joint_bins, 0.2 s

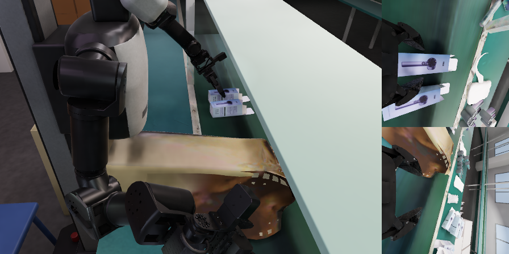R joints 4 -7 -46 -128 31 47 92, 381 -442 217, 75 31 -59, 38 -93 -1, 92. L joints 102 108 55 -60 111 14 -21, 455 583 21, 54 -15 -83, 9 -97 24, 84. Camera 181 -809 818, 6 81 -58, 100 -7 0

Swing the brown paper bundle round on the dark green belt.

128 128 128 128 128 128 128 255 124 123 128 122 125 130 130 254
